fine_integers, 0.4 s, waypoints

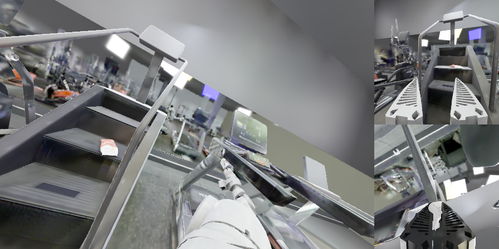R 138 -978 1043, 63 -76 19, 65 64 41, 26. L 432 210 857, 85 -52 -1, -52 -85 0, 109. Base. Head -59 20. Camera 41 -18 1297, 52 -85 -10, -75 -51 43
13834,-97840,104327,8494,10981,-3708,2564,43173,20998,85661,19162,-5416,19051,10950,0,0,0,-10371,3486

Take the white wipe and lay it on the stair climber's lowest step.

12367,-96065,104440,8601,10894,-3760,0,43201,21055,85594,19064,-5446,19092,11024,0,0,39,-10356,3546
